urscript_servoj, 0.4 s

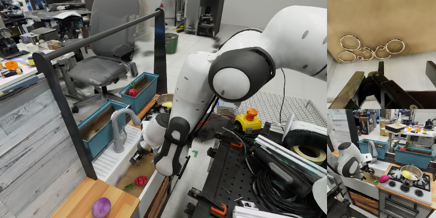R joints 2 79 -4 -90 -4 196 9, 678 -16 -46, 45 -3 -89, 6 100 0, 66. Camera 282 445 695, 39 -70 -60, -87 -49 0
servoj([0.0287, 1.3769, -0.0774, -1.5723, -0.0632, 3.4257, 0.1562])
rq_move(68)

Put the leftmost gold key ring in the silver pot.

servoj([0.0201, 1.3884, -0.0651, -1.5507, -0.0715, 3.4201, 0.1476])
rq_move(70)
